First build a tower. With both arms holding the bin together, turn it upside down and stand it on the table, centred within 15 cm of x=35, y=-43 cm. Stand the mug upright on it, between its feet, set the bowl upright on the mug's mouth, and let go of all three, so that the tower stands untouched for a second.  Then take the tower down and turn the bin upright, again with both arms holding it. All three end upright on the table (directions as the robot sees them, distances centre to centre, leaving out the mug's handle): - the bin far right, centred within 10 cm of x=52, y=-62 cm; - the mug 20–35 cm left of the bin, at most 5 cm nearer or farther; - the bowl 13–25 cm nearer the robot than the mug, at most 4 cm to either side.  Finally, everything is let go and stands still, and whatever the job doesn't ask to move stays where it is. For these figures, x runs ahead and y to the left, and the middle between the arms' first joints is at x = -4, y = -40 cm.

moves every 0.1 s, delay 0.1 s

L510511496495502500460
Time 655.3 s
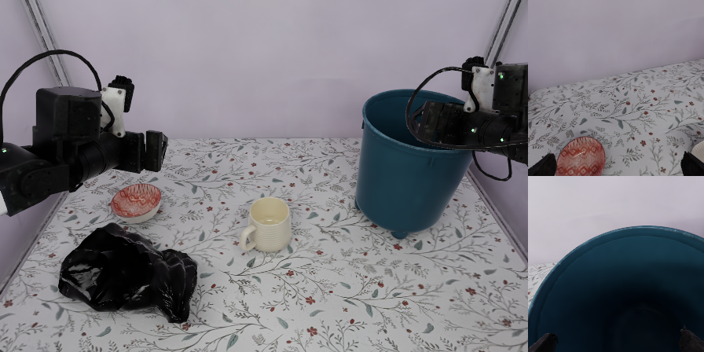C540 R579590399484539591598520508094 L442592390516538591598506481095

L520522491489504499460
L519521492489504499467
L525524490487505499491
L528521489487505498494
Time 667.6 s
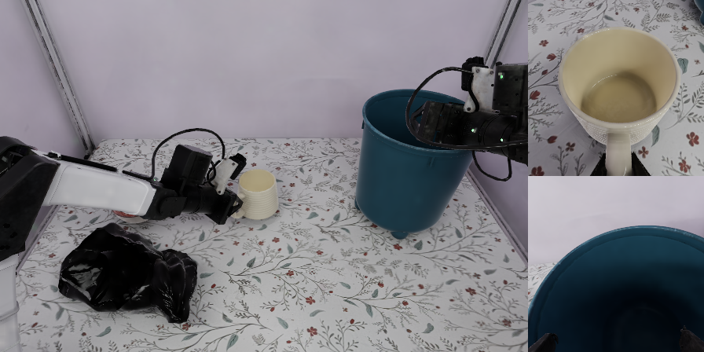C540 R579590399484539591598520508094 L482645401552563558574499433016

L491428524515491489490
L492430523514491489490
L486443525513489491490
L479457524511487492490
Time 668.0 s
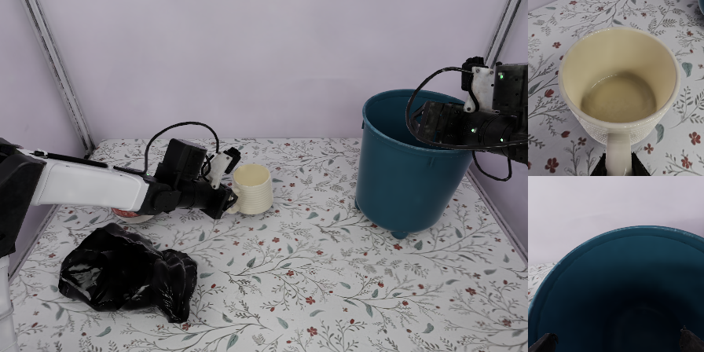C540 R579590399484539591598520508094 L479642402550563559577499436016

L473466524509485494490
L473479521508486495490
L478488516507488496490
L486489513508491495490
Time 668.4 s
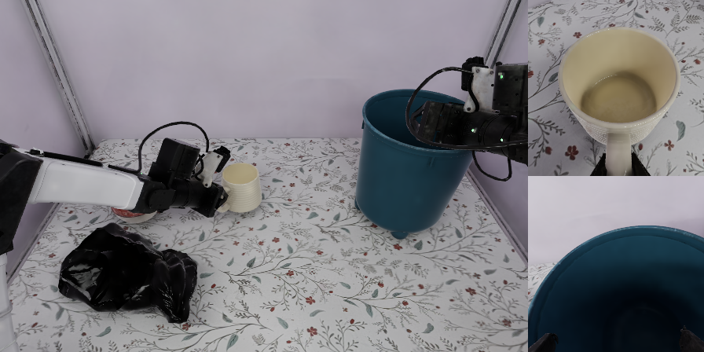C540 R579590399484539591598520508094 L473644404543566562582500443016

L493488513509493494490
L497486516510494494490
L497490515509494495490
L496493515508494496490
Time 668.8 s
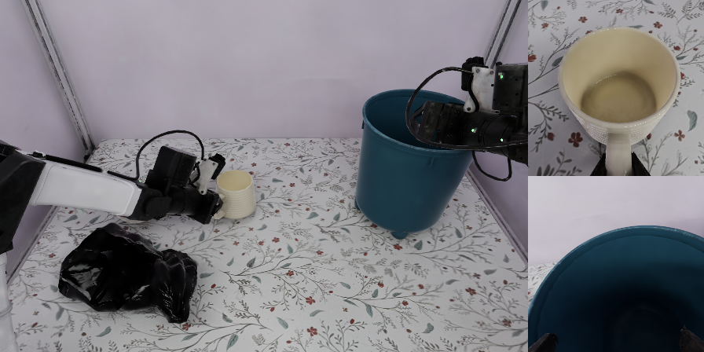C540 R579590399484539591598520508094 L470648403542566562583500445016

L496493514507495496490
L496496513506495496490
L495498512506495497490
L495500511505495497490
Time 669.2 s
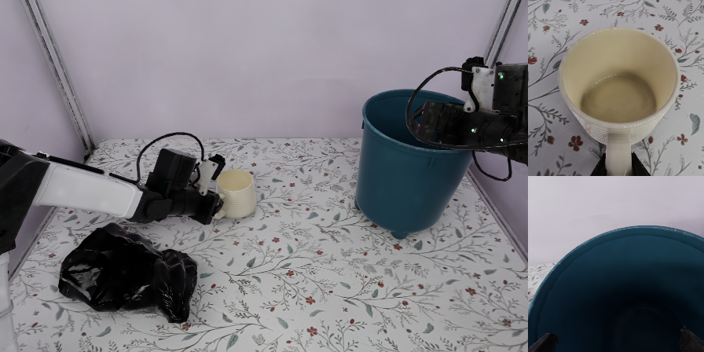C540 R579590399484539591598520508094 L471648404542565564584500445016

L495503510504495497490
L494504509503495498490
L493503508503495498490
L493503507502495499490
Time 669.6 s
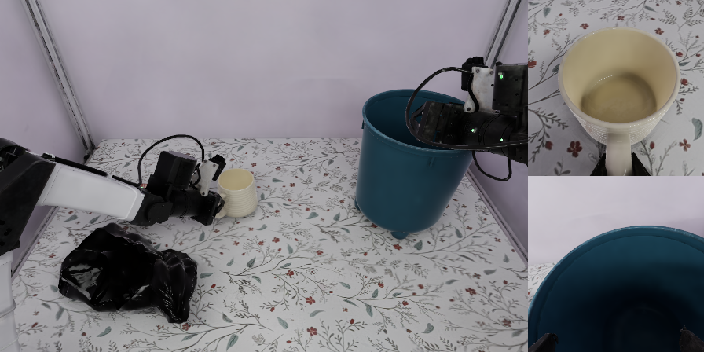C540 R579590399484539591598520508094 L471649405543563565584500445016

L492503506502495499490
L492502506502495499490
L492502506502495499490
L492502506502495499490
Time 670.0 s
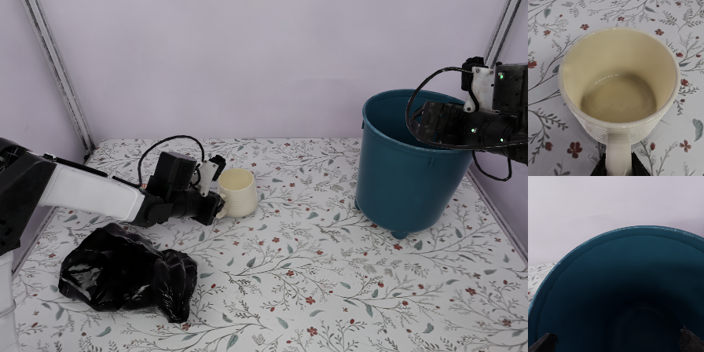C540 R579590399484539591598520508094 L471649405543562566584500445016

L493502506501495499490
L494502506501496499490
L495501504500497500490
L496501502
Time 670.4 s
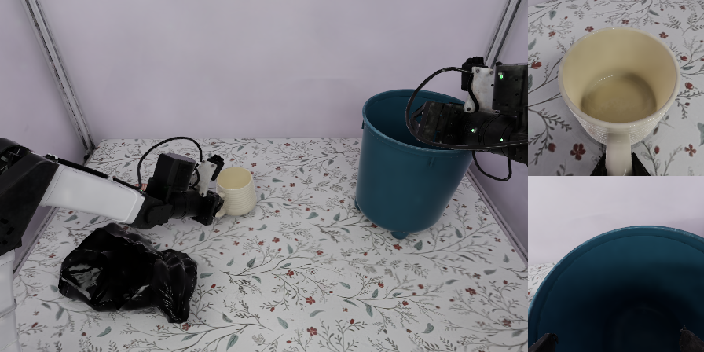C540 R579590399484539591598520508094 L470649406542561568585500447016

L498501500
hold
hold
L500501498
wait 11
R500500500500500500486
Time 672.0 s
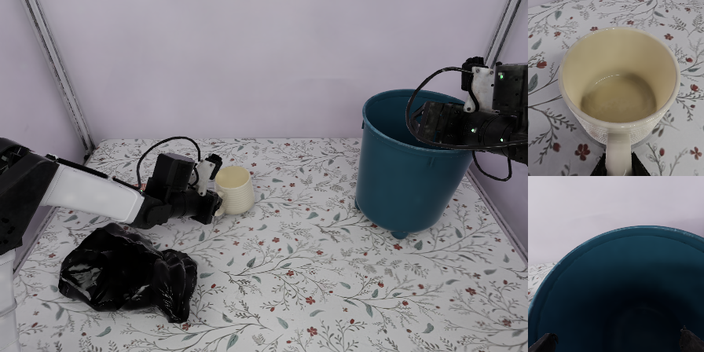C540 R579590399484539591598520508094 L470649407541560568586500449016

R500500500500500500486
R500500500500500500491
hold
hold
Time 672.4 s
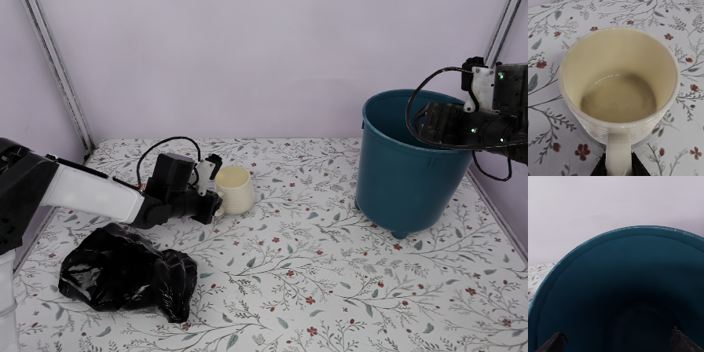C540 R579590399484539591598520508081 L470649407541560568586500449016

hold
R498488498497494496500
R496477496494489493500
R492475491492483489500
R490480486491479487500
R486500479488476485500
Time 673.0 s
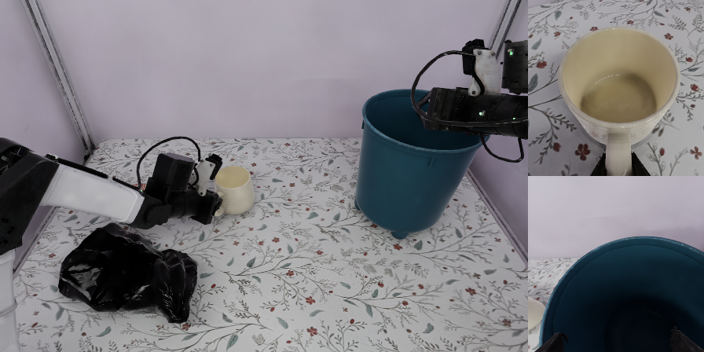C540 R578583399478542588597515517081 L470649407541560568586500449016

R483512476486475483500
R483515475487475483500
R483513475488475483500
R483510475490474484500
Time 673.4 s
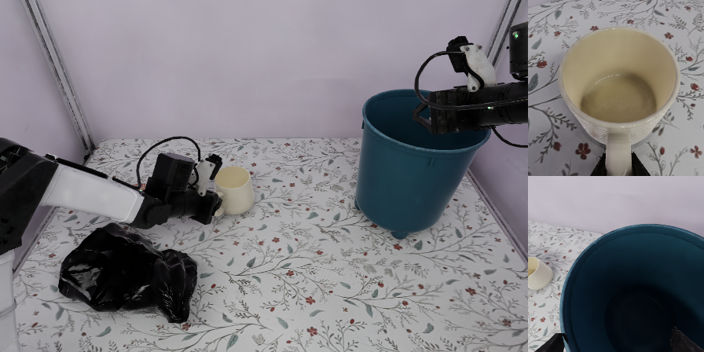C540 R574583394467555577593505536081 L470649407541561568586500448016

R483510476491473484500
R484514478492473484500
R484517480492473484500
R483521487493473484500
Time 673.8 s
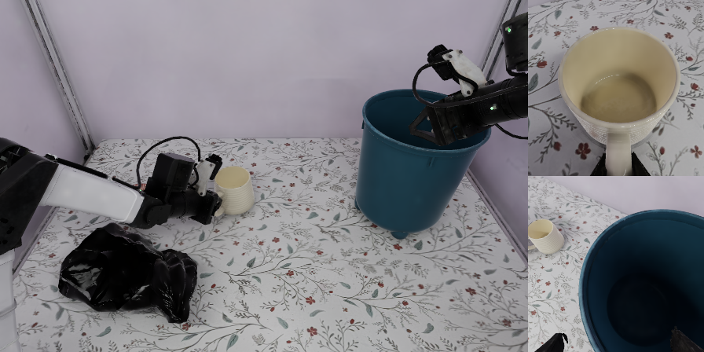C540 R571586389460565565583495556081 L470649407541561568586500448016

R480523493494473485500
R480523499496479489500
R483521501497486494500
R486515502499492497500
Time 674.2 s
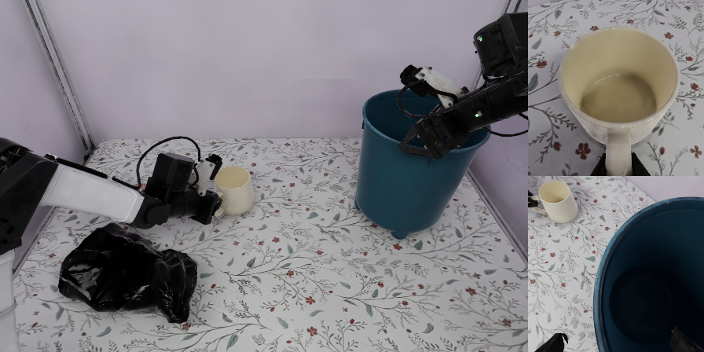C540 R566593390457574552569489572081 L470649407541561568586500448016

R488511502500495499500
R490510503500496500500
R491510505
R492509506
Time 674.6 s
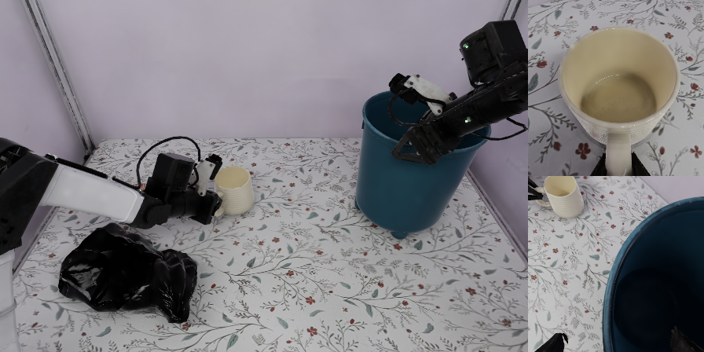C540 R564596390456575549565489575081 L470649407541561568586500448016

R492509506
R492510505
R492510506
R493509505
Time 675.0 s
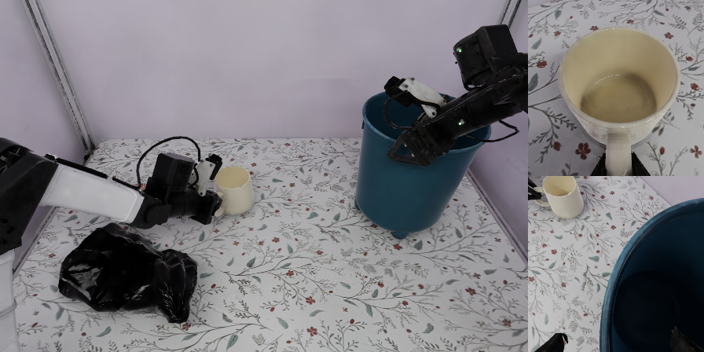C540 R562598391456575549565489575081 L470649407541561568586500448016

R494507504
R496505502
R496504501
R496504501
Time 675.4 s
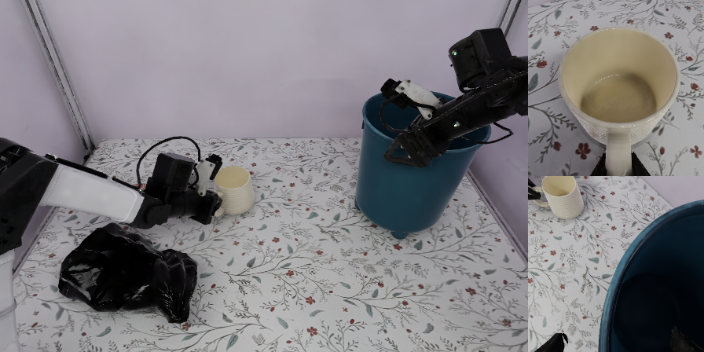C540 R562599392456575549564488576081 L470649407541561568586500448016

R497504500
R497504500
R499503500
hold
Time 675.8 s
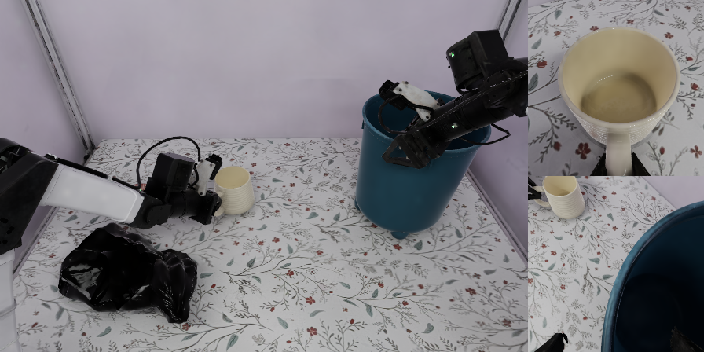C540 R561600392455575549564488576081 L470649407541561568586500448016

hold
hold
hold
R500500500500500500460
R500500500500500500460
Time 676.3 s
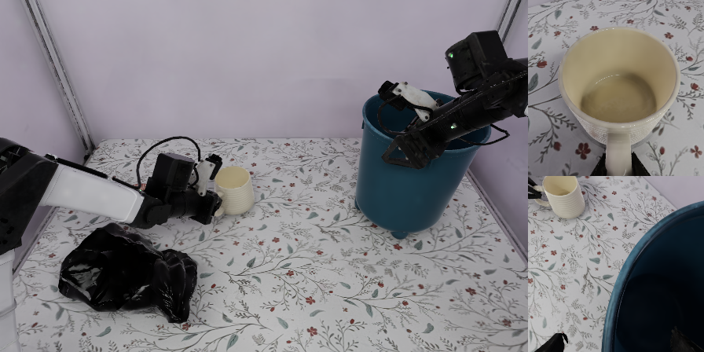C540 R561600393455575549564488576074 L470649407541561568586500448016

R500500500500500500460
R500500500500500500460
R500500500500500500464
R500500500500500500486
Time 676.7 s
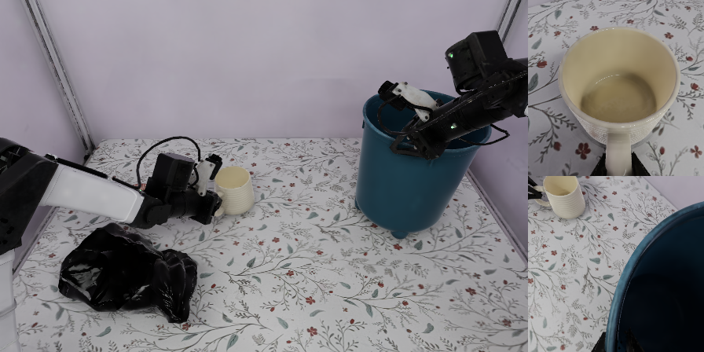C540 R561600393455575549563488576013 L470649407541561568586500448016

R500501498499501500491
R500501498499501500491
R500501499499501500491
hold
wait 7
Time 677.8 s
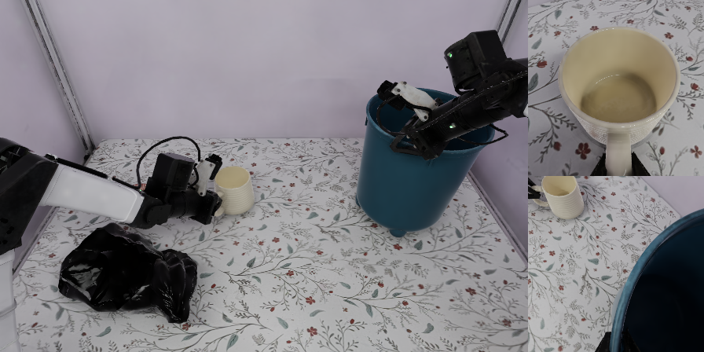C540 R560600393456575550564487576010 L470649407541561568586500449016

hold
hold
R501500498
R501500498
R501501498
R501501498
R501501498
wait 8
R500501498
R500501498
R496491494
R493482490
R484479479
R475477471
R478480477503499501491
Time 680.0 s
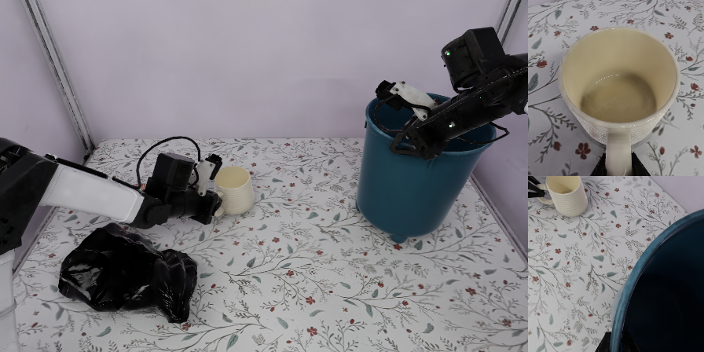C540 R558599389457577547564490576010 L470649407541561568586500449016

R476481475504499501491
R476484476505500501491
R476488478505500501491
R472489475505499501491
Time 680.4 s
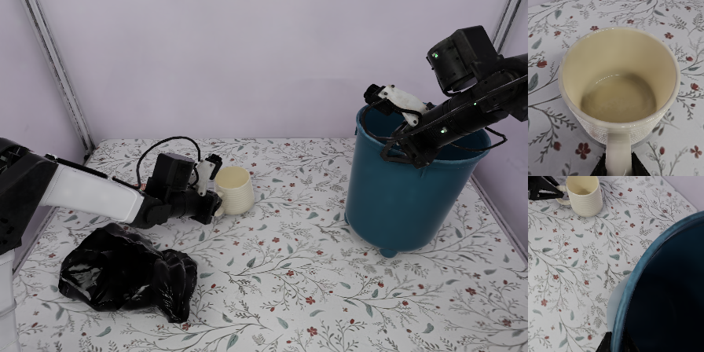C540 R551597380457578546564490576010 L470649407541561568586500449016

R472489475505500502492
R474490480505500502492
R473493479505500503492
R475494481505501503492
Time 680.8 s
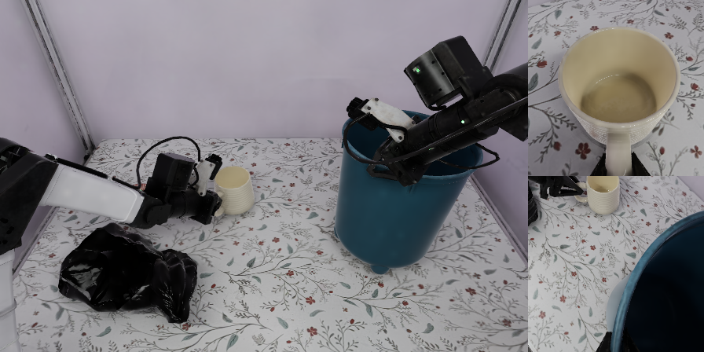C540 R544597370458579545563489577009 L470649407541561568586500449016

R476496484505500503492
R477496486505500504492
R479497490504500505492
R480497491504500505492
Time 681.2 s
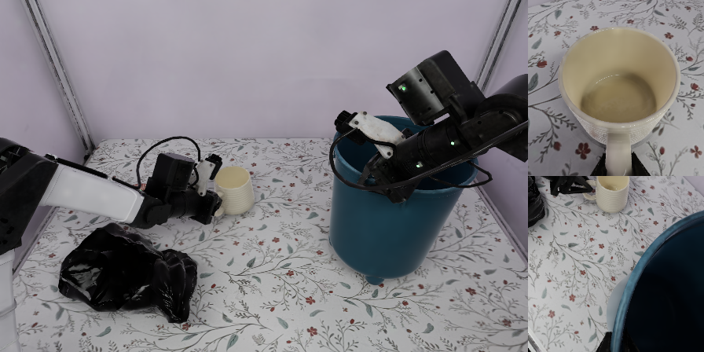C540 R539598364460579547563486576009 L470649407541561568586500449016

R480497492503499506492
R483496494502499506492
R483495495501498506492
R483496494500498506492
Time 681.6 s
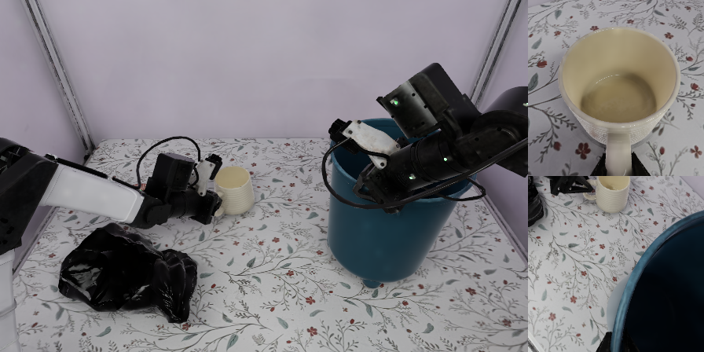C540 R537600361462578550564484575009 L470649407541561568586500449016

R481497493500497506492
R481498492500497506492
R480498492500497506492
R482497493500497507492
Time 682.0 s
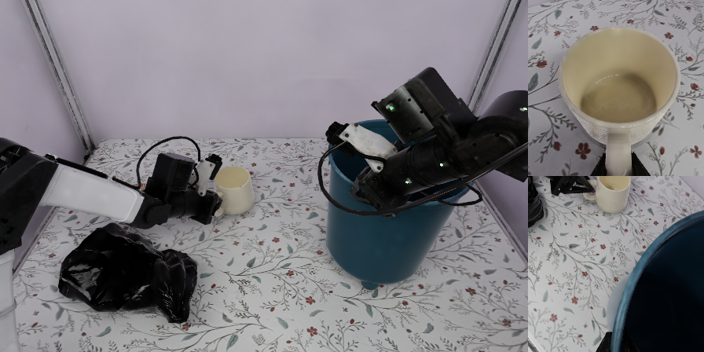C540 R536600360463577551565483574009 L470649407541561568586500449016

R483496494499497507492
R484496496499497507492
R484496497499497507492
R484496497499497507492
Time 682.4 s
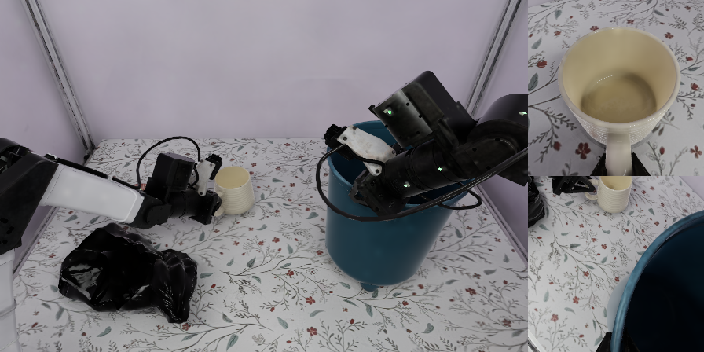C540 R535600359463577551565482574009 L470649407541561568586500449016

R484496497499497507492
R485496497499497507492
R485496497499497507492
R485496497499497507492
R485496497499497507540 L500500500500500500537
R485496497499497507540 L500500500500500500537
R488495500501497505540 L500499501501500500532
R495490508506499502540 L503492505504500498500
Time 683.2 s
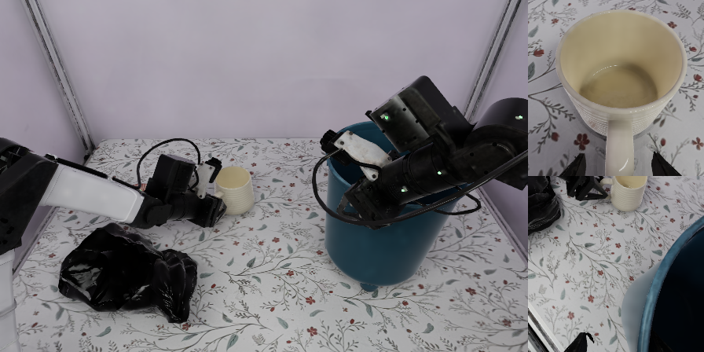C540 R532602356457578545564491576049 L469652405539564566586499449051

R499490511507499500540 L504490507506501498500
R502492511507500498527 L504490507505501498500
R503494509506500497507 L504491507505501498500
R503496507505500497500 L503492505504501498500
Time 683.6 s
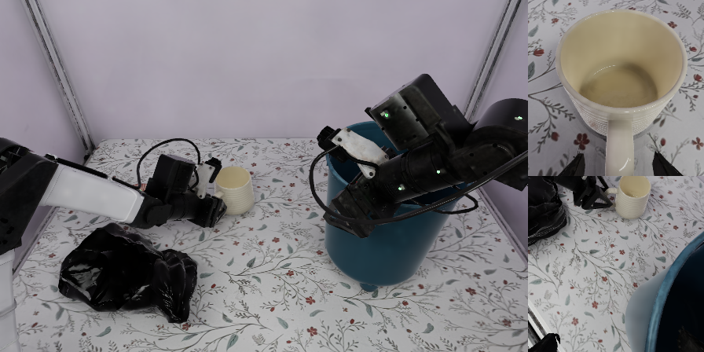C540 R530601356454576546563492577092 L469651405540564566586499449052

R503496505503501498500 L503494504504500499500
R503497504 L501497502
R502497502
R502483499503500502500 L497498497
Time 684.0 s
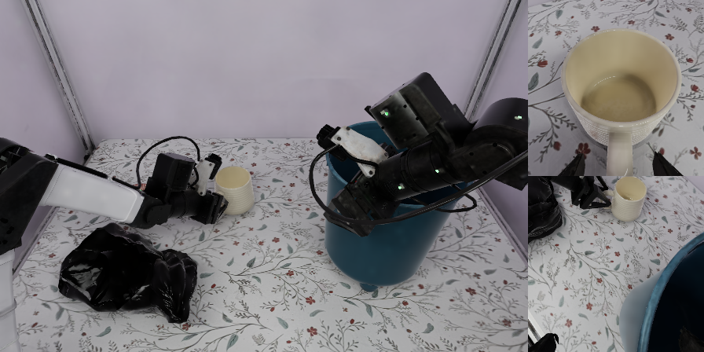C540 R530600358455575548563488577093 L470649407541560569586499449052

R504470497506500505500 L495496493
R505457494508500507500 L494493490
R507465493506500506500 L494492490
R510471491500507507500 L492480486
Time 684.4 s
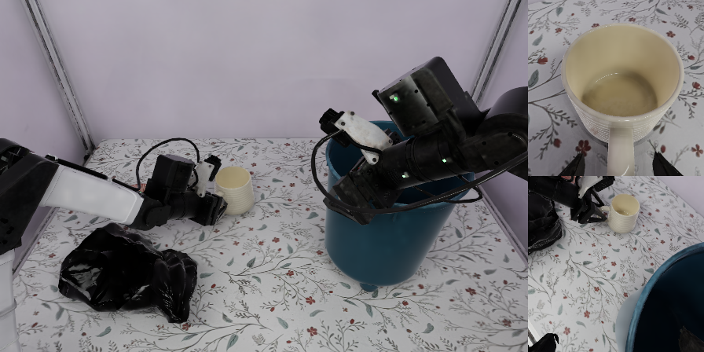C540 R530592359452570553564486576093 L469650406540561568586499450052

R511481490493513508500 L490471483500501499500
R513487489487518510500 L492464483501502495500
R513491488484521511500 L495460487501502490500
R515496489482523512500 L500463490500503486500
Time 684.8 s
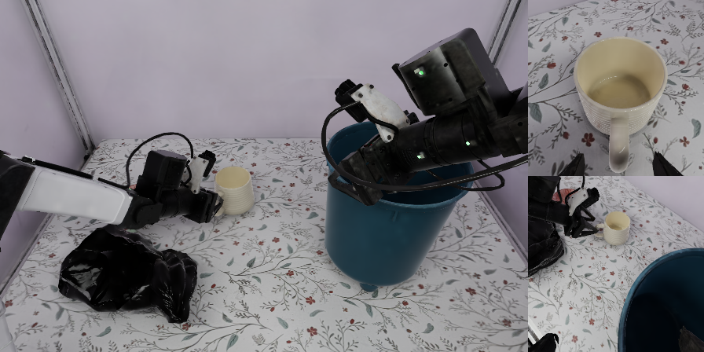C540 R532583358451566557572493569093 L467643403542558570586499449052

R516499489482523512500 L503467490499504484500
R518501489482524512500 L508471488496505482500
R520501489482524512500 L512471487495505480500
R522499489482524513500 L516472487494506480500
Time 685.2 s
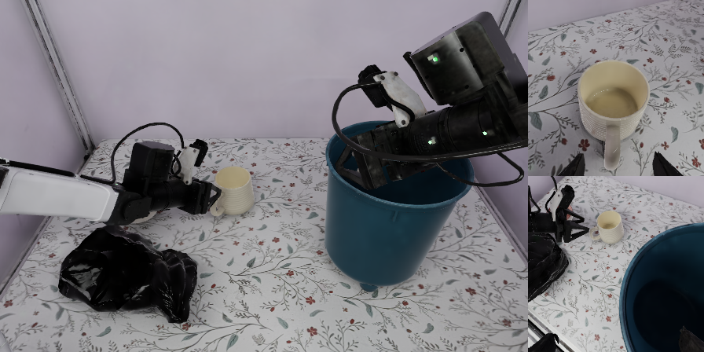C540 R535580356455568558584511553093 L468635402550553569584489447052

R523499490483524513500 L517473487493506480500
R526499490483525514500 L519475487492506480500
R529499490484525514500 L521475488492506480500
R533498491484526515500 L523474489492506479500
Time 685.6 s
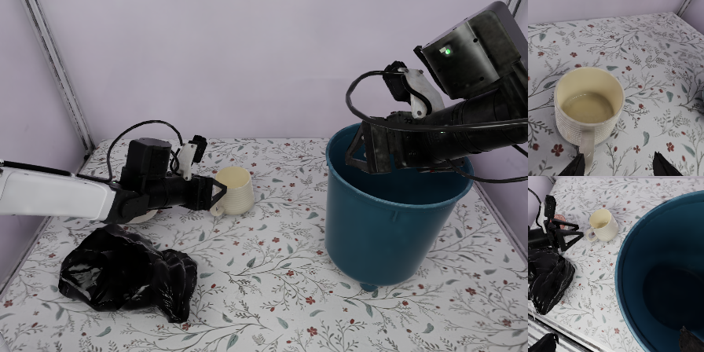C540 R539579355458570558591527532093 L472632400560549563579473446052

R535496490485525515500 L526474490491507480500
R536496490486525516500 L528476491491507480500
R535498489486524516500 L530478492490507481500
R534501489485523517500 L532482492489508481500
